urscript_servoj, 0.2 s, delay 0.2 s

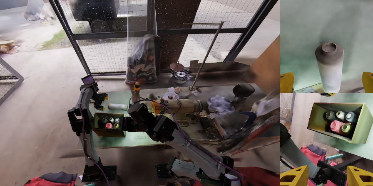R joints 53 70 83 -56 -5 51, 185 42 658, 37 64 -68, 21 -76 -61, 41. L joints 9 131 120 -73 18 -69, 471 255 434, 14 -29 -95, 96 -18 20, 80. Camera -59 -34 1196, 64 -1 -77, -3 -100 -2
servoj([0.9251, 1.2240, 1.4548, -0.9799, -0.0861, 0.8931]) # right
rq_move(143) # right
servoj([0.1594, 2.2942, 2.0902, -1.2695, 0.3174, -1.2088]) # left
rq_move(35) # left

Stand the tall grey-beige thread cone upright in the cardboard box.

servoj([0.9017, 1.1743, 1.4247, -0.9286, -0.1500, 0.8721]) # right
rq_move(144) # right
servoj([0.1566, 2.3606, 2.1150, -1.2558, 0.3507, -1.2598]) # left
rq_move(31) # left
